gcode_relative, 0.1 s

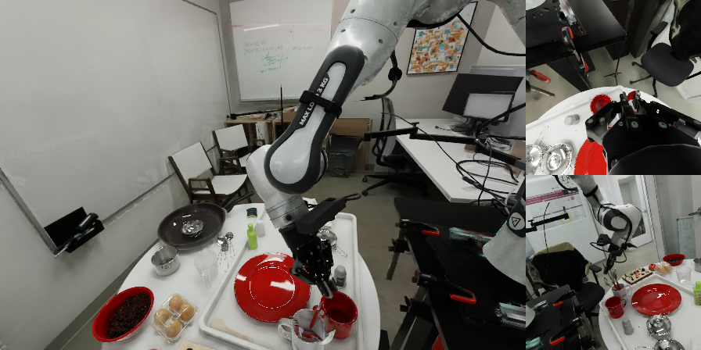R 406 140 232, -54 35 -77, 47 88 7, 17. Camera 424 463 669, 29 -85 -44, -95 -29 -8

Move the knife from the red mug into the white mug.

G91 G1 X-0.3 Y0.1 Z-4.9 A0.0 B0.2 C0.0 S0.0
